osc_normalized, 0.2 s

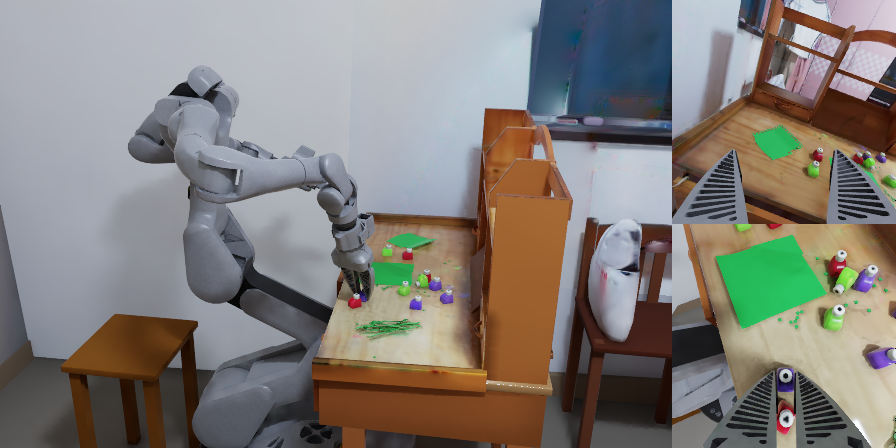R 437 -175 20, 17 33 -93, 90 -44 0, 23. L 361 253 148, 93 -2 -37, 11 -94 31, 119. Camera 518 -1770 795, -9 94 -34, 100 10 0

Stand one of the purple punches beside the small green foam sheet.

[0.000, 0.000, 0.000, 0.000, 0.000, 0.000, 0.77, 0.000, 0.000, 0.000, 0.000, 0.000, 0.000, -0.98]
